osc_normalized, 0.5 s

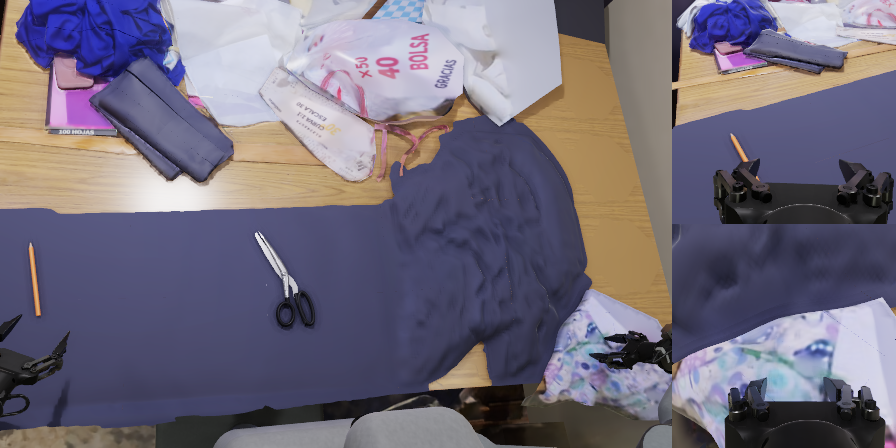R 200 -813 65, 19 9 -98, 57 -82 3, 67. L 295 448 120, 75 -31 -58, -38 -92 1, 89. Camera 144 204 1222, 30 -27 -92, -7 -96 26

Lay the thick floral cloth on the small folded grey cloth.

[-0.023, 0.033, 0.018, 0.175, -0.216, -0.437, -0.50, 0.000, 0.000, 0.000, 0.000, 0.000, 0.000, -1.00]
